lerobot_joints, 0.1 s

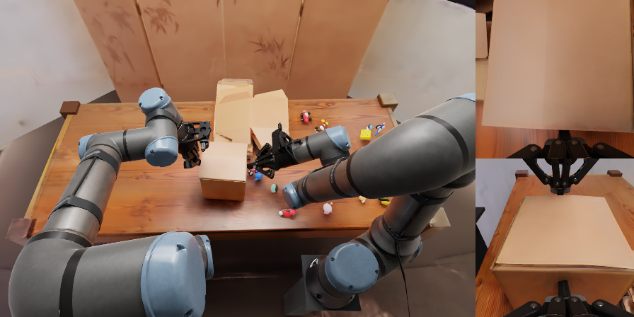R joints -62 -101 -147 14 136 -47, 342 -34 130, 2 82 -57, 100 -2 1, 1. L joints -80 -73 -133 -67 76 101, 347 139 144, 0 -26 -97, -100 1 0, 0. Camera -159 7 983, 53 0 -85, 1 -100 0
{"right_j1.pos": -62.2, "right_j2.pos": -101.3, "right_j3.pos": -147.0, "right_j4.pos": 13.5, "right_j5.pos": 136.2, "right_j6.pos": -46.9, "right_grip.pos": 1, "left_j1.pos": -79.6, "left_j2.pos": -73.1, "left_j3.pos": -132.9, "left_j4.pos": -66.5, "left_j5.pos": 75.6, "left_j6.pos": 100.6, "left_grip.pos": 0}

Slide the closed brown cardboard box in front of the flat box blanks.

{"right_j1.pos": -62.3, "right_j2.pos": -101.8, "right_j3.pos": -147.1, "right_j4.pos": 14.1, "right_j5.pos": 136.4, "right_j6.pos": -47.1, "right_grip.pos": 0, "left_j1.pos": -79.9, "left_j2.pos": -73.5, "left_j3.pos": -133.3, "left_j4.pos": -66.0, "left_j5.pos": 75.2, "left_j6.pos": 100.4, "left_grip.pos": 0}
